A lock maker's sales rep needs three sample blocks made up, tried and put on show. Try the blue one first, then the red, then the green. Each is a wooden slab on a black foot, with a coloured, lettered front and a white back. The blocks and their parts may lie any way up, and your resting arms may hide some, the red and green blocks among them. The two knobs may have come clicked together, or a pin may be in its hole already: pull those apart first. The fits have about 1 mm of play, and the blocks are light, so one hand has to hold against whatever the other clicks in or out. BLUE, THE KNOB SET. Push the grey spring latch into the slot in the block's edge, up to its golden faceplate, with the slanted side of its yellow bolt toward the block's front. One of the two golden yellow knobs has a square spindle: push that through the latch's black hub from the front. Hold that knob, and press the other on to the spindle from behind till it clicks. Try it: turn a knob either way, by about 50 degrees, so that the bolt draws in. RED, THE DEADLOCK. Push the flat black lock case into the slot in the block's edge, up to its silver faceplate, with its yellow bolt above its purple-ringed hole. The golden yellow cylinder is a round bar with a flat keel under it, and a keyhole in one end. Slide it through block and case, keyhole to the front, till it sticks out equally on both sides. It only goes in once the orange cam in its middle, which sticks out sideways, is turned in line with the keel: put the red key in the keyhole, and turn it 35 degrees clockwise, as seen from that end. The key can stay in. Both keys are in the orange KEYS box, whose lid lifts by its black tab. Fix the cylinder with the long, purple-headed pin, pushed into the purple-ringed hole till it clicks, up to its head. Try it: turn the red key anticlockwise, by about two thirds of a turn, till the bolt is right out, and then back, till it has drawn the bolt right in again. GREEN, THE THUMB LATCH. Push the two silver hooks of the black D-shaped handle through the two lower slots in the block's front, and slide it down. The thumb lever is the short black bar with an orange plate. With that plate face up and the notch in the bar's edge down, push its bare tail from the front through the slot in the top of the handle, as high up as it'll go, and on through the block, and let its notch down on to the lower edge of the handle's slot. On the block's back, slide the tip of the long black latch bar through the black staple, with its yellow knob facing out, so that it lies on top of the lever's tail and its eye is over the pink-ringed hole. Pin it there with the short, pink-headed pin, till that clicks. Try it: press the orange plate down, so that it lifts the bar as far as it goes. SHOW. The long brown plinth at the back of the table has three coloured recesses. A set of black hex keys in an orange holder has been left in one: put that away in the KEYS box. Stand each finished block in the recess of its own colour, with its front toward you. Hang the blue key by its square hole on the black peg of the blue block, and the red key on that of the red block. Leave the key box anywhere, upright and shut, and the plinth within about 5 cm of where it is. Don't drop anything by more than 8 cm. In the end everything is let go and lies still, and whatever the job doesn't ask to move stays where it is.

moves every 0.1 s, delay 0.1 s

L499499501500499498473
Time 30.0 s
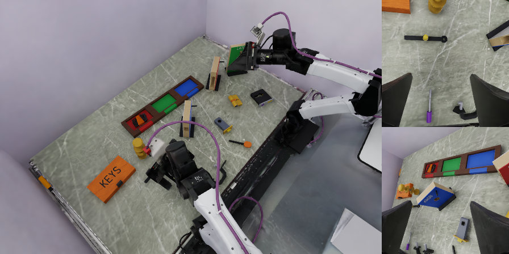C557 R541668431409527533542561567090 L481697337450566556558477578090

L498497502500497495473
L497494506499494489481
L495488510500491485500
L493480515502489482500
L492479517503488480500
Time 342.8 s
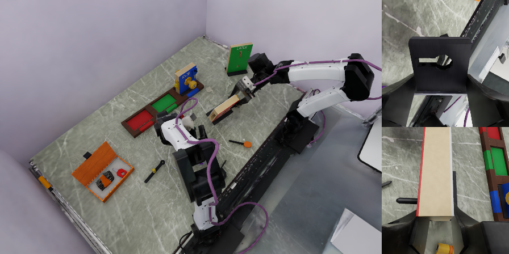C557 R541702406422543456440465572030 L518711354567571522573432500074

R509506452499474503490 L543489471508514471490
R511506448499472503490 L544487470507512469490
R514506449498472502490 L536485479507509473490
R516506453498474502490 L529482487506505477490
R516505461497478501490 L521481495506502481490
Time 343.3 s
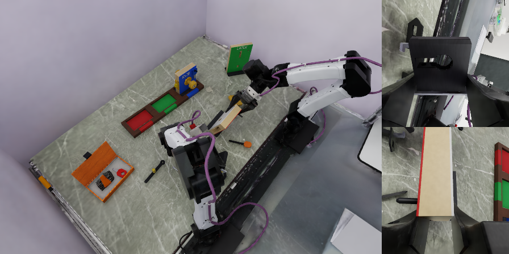C557 R541702392434541437425457551030 L529713343583554512555418486074

R516504467497482501490 L516481499505500485490
R515504471496484500490 L513483500502498487490
R515504473496486499490 L512484501501498489490
R515505476495487498490 L511484501500497489490
R515505478495489497490 L510484502500497490490
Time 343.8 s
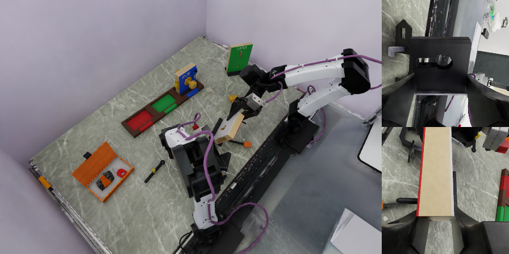C557 R543703383444539427420452536030 L531712342587548512550416480074

R515504481495491496490 L510484501500497490490
R515504481495491496490 L509486501500498491490
R516504481495491496490 L507489502500498493490
R516504481495490496490 L505492502500498495490
R515504483495492496490 L503495503500499497490
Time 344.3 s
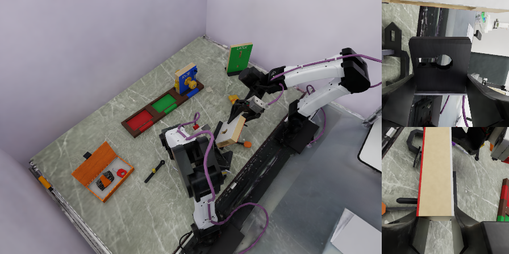C557 R543702380448538424419450530030 L533709342590542513544412481074

R514504486495493495490 L501498502
R514504489495495495490
R514504489495495495490 L499501501
R514505489495495494490 L498501501
R514505490494495494490 L498501501
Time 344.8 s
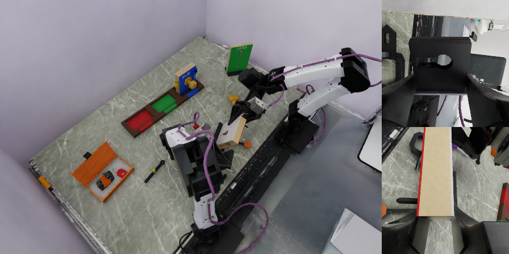C557 R544702378450538422419449528030 L534708342591540514542411482074

R513505491495496494490 L498501501
R510504493496497495490 L499501501
R506503496498499497490 L499501501
R504502498 L499501501
R502502499 L498501501
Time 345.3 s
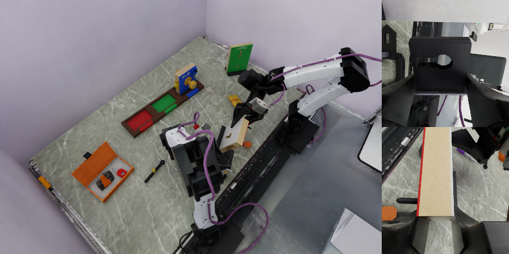C557 R547703376454536419416454527030 L534708342591540514542411482074

R501502500 L498501501
R501502500 L499501501
R501502500
R501502500
R501502500
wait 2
R499499501
R498498501
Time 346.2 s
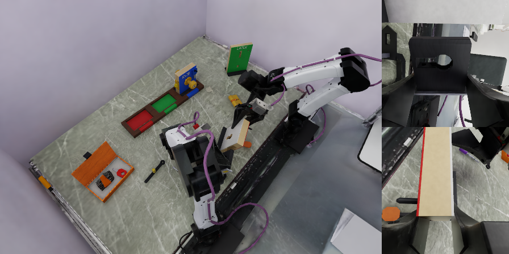C557 R547704375455536419415455527030 L534708342591540514542411482074

R498499501
hold
hold
hold
hold
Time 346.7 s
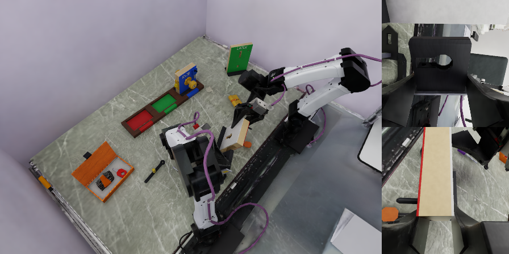C557 R547703376454536419415454527030 L533708342590540514542411481074

L500499502499501500490
L501499504498503500490
L502498506497506500490
L504498505495507500490
L504498500495506500490
L503497497496505499490
L502497496496504499490
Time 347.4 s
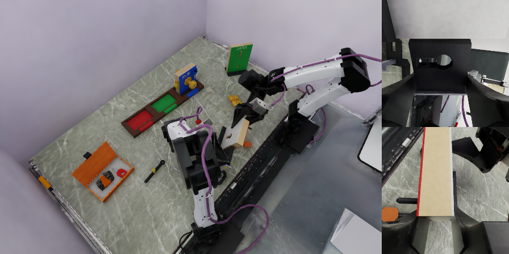C557 R547703376454536419415454527030 L534708346590542508543412480074

L502497496497503499490
L502498496497502499490
L502498495
L501498495
L501498495
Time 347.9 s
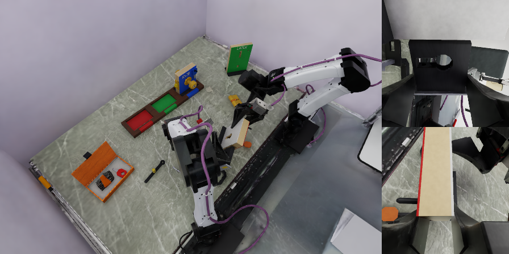C557 R547703376454536419415454527030 L534708346591542505542411481074

L501498496
L501499497
hold
hold
hold
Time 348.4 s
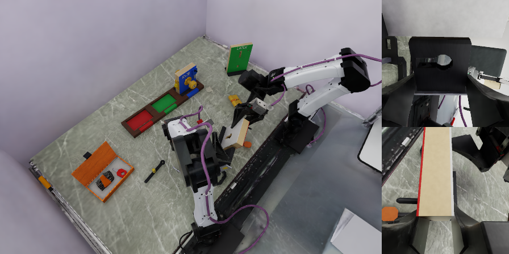C557 R547703376454537419415454527030 L534707345591541504541411482074

hold
L500501500500500500506
hold
L501501501
L501501502
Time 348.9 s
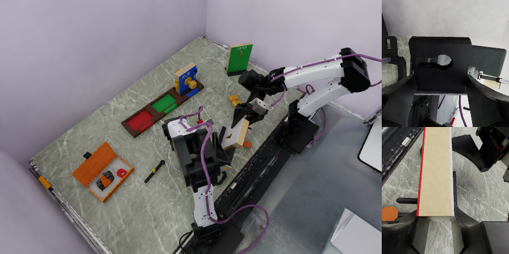C557 R547703376454537419415454527030 L534707345591541504541411482074

L502501504
L502501505
L501500507
L501500509
L501499510
L502499510
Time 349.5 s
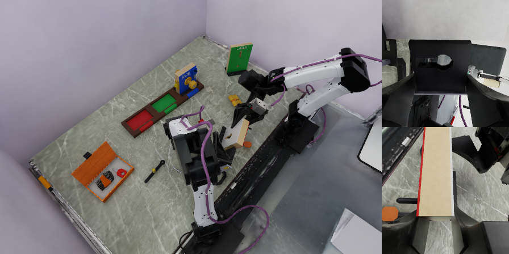C557 R547703376454537419415454527030 L535708345591541502541411482074

L501499510
L501499510
L500500509
L500499508502498500500
L500499507502498500500
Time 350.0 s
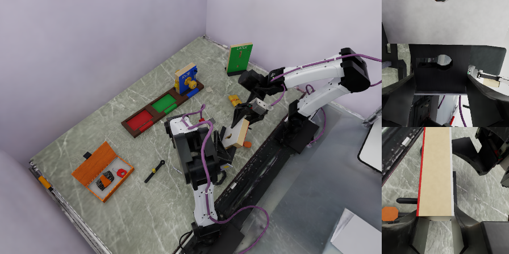C557 R547703376454537419415454527030 L536708346591542502541411482074

L500499507502498500500
L500499507502498500500
L500499507502498500500
L500499506503498499500
L501498503
L501498501
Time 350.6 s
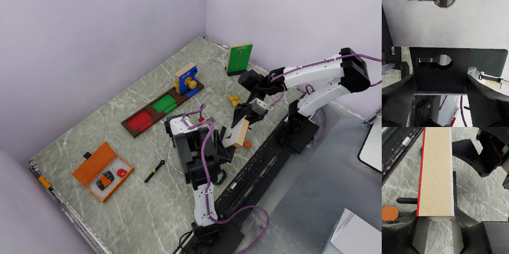C557 R547704376454537419415454527030 L535708348590543503543411481074

L501497500
L501497499
L501498499
L501498499
L501498499
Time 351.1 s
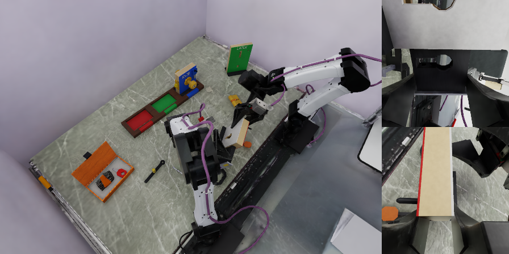C557 R547704376454537419415454527030 L535708348591542504542411481074

L500499499
L500499499
L501499499
L501499498
L501499499
L501499500
L502499503
L503499506
L503499510
L504499512
L505499515
L505499516
L504500517
L503500515
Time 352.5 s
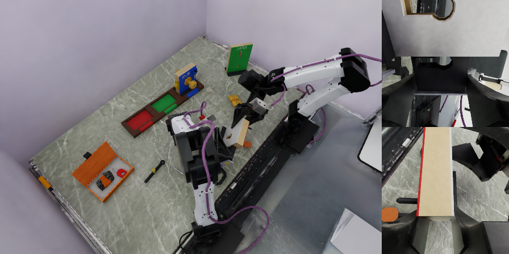C557 R547703375454536419415454527030 L537707350591542504542411481074

L503500513
L502501511
L501501510
L501501510
L501501510
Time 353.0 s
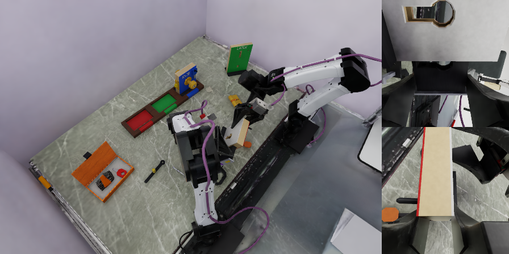C557 R547703375455536419415454527030 L537707352591541504541411481074

L501501510
L501501509
L500500506
L500500503
hold
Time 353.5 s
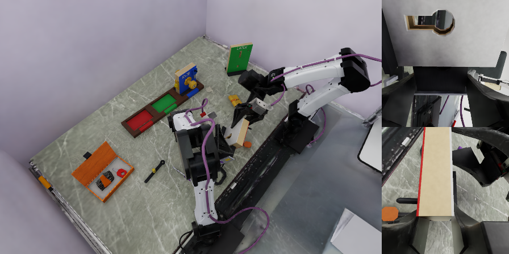C557 R547703376454537419415454527030 L537708354591542504541411481074

hold
L499500501500500500515
L500500500500500500515
L499500500500500500512
L498504496
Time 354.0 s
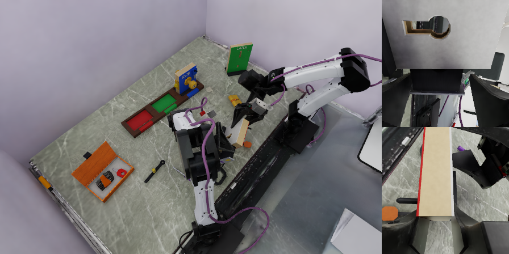C557 R547704376454537419415454527030 L538707355592540506540410481088

L498504495499502503500
L498504495499502503500
L498504496499502502500
L498504496499502502500
L498504496499502502500
L498504496
L498503497
L499503498
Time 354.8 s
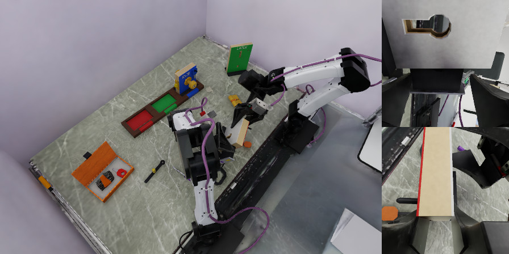C557 R547704376454537419415454527030 L538707355591540505540410481089

L499502498
hold
hold
hold
hold
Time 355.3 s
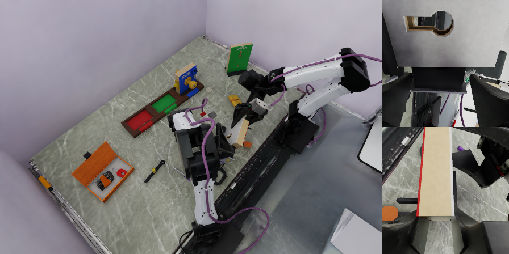C557 R547704376454537419415454527030 L537708354591541504541411481089

L497498501
L494497502500499500500
L487491502501497501500
L480486504502494501500
L476479501505489502500
L477474498507485503500
L482470492510482505495
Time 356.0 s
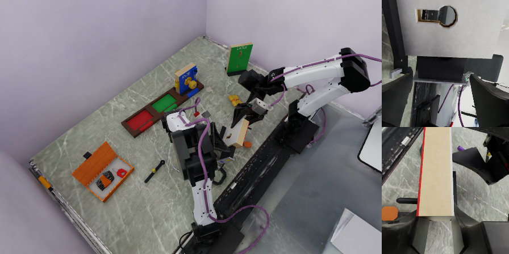C557 R547704376454537419415454527030 L532706355591541510542411484089

L487469488511479505495
R499497503499501503490 L489474489512477504491
R497494506499503506490 L489478492512476502491
R496490507499505513490 L490482494512475501491
R496488506498506520490 L492483495514475499491
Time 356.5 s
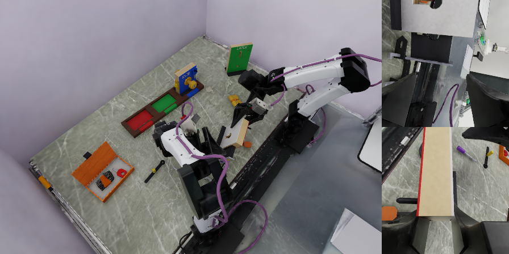C557 R547703376453536420416453528030 L526696348581546537554417486077

R498490500497504521490 L498491497516477499491
R497491495496502520490 L502498500519479499491
R495490496497501515490 L506504504518484499491
R494489499499501511490 L505503509517488499491
R493487500500501508490 L503499513516492499491
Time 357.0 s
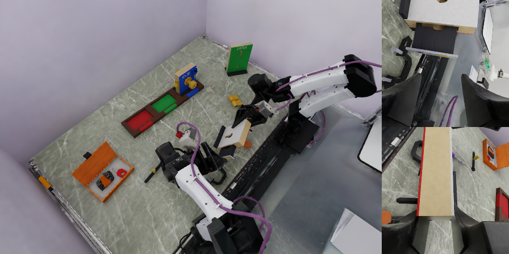C557 R547704376444525421426441533030 L527698342567542562559420490061

R495489500500501507490 L502497513514495499491
R497492500500501505490 L503497511513496499491
R498494500500501504490 L504496508512498500491
R499496500 L505496506512498500491
L505496506512498500491
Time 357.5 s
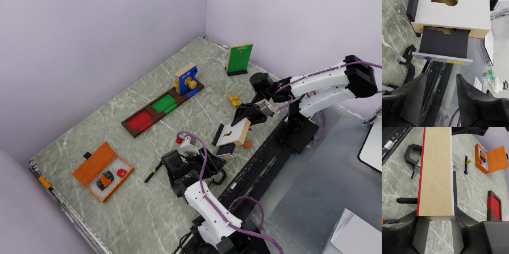C557 R546701376443522421430437533030 L528701343561536571560421488045

L505497505511498500491
R500502501 L503495506509499500491
L501493506508500501491
L500493506506500501491
L500494505505500501491
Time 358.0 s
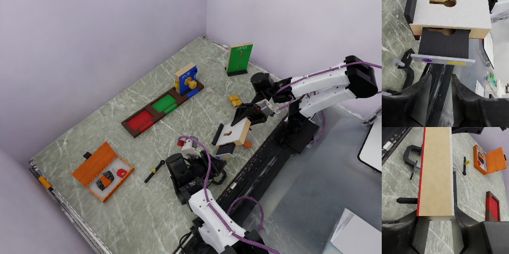C557 R546701376443521421431436534030 L529702344560531574560421485030

L501495504505501501491
L500495504505501501491
L500496503505500501491
L500497502504500501491
L501497501503501500493
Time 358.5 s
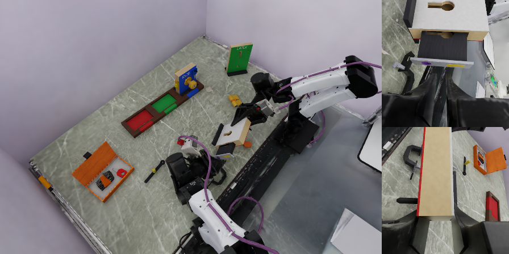C557 R546701376443521421431436534030 L529701345559530575560422483014

L500497501502501500495
L500499500500501500495
L501500499500501499495
hold
hold
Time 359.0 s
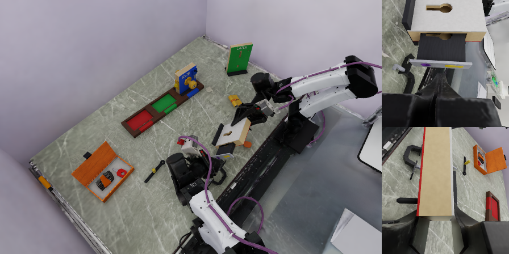C557 R546701376443521421431436534030 L529701345559528575561423481000

hold
hold
hold
hold
L500501503501499500500
L502502505502499500500
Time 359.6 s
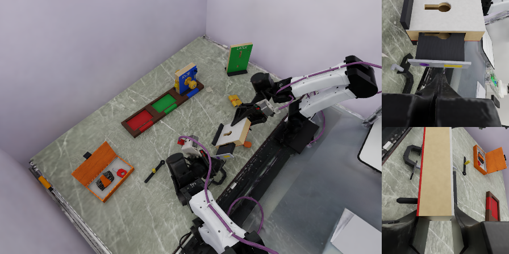C557 R546701376443521421431436533030 L529701345560528575560422481000

L504503511504499499500
L506504515505499499500
L505502520503498500500
L503499525503496501500
L502496528502495503500
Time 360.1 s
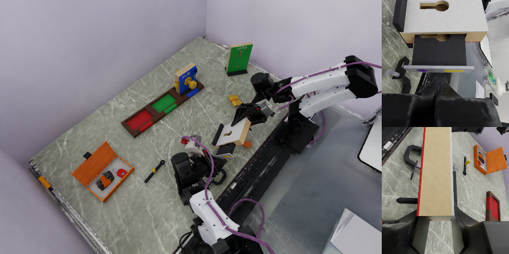C557 R546701376443521421431436533030 L533703347564525573557421477000

L500496528501494503500
L497495524501494503500
L495492524502493503500
L495489524503493504500
L496487524504494504500
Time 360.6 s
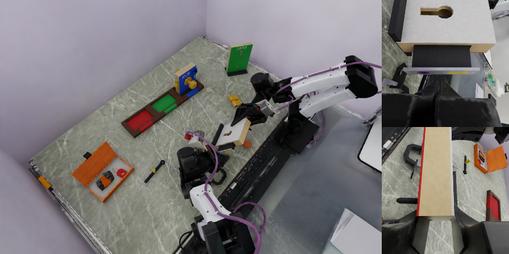C557 R546702376442522421430437534030 L536705352564527572556420480000

L495487522504495504500
L494488522504495503500
L495489522503495503500
L496489520503495503500
L495489518504495503500
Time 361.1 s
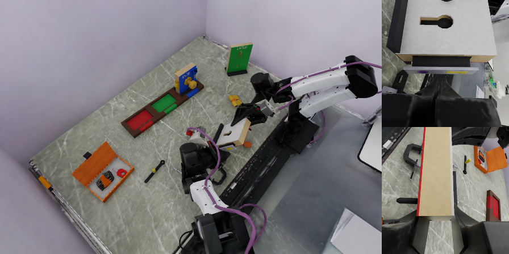C557 R546702376442522421430437534030 L537705355564529572557420481000

L494488517504495503500
L494489516504495503500
L494489515504495503500
L494489514504495503500
L494489513504495503500
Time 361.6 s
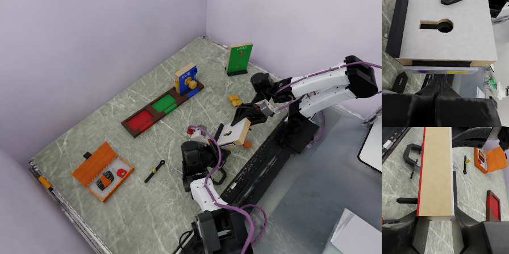C557 R546702376442522421431436534030 L537705356563529572558421482000

L494489513504495503500
L494490511504496502500
L496492508503497501500
L498496504
L498496503
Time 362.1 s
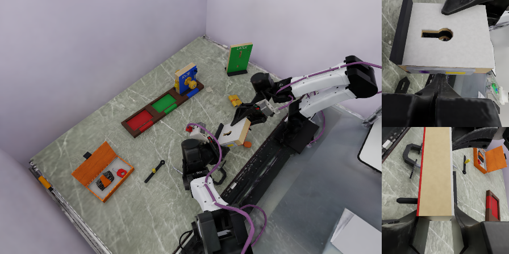C557 R546701376442521421431436534030 L536703359560529574560422482000

L498496503
L499496502
L499496502
L499496502
L499496502
L499496502
L499497502
L499497502
L499497502
L499497502
L499497502
L499497502
L500497502
L500497502
L500497501
L497497497
L494497493
L494497489
L496502488
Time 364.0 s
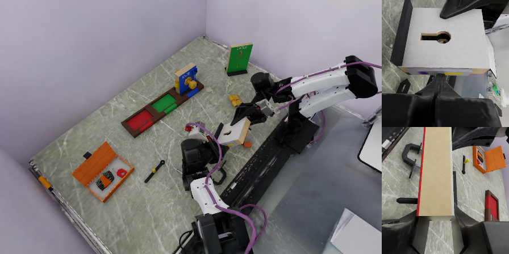C557 R546701376442521421431436534030 L534700360558526577561423480000

L501511483495503499500
R499501501 L504519479491504497500
R499501503 L504521476490504497500
R498502503 L505523474488505496500
R498501502 L506526473487505495500
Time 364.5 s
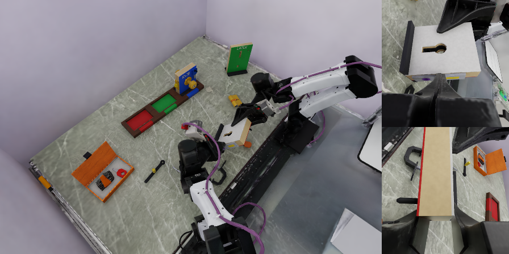C557 R546701375443520420431436533030 L531695360555521581565428475000

R498501502 L508529475485505494500
R499501502 L510529477485505494500
R499501503 L511529478485505494500
R498500502 L511529479486505494500
R499501502 L510528480486505494500
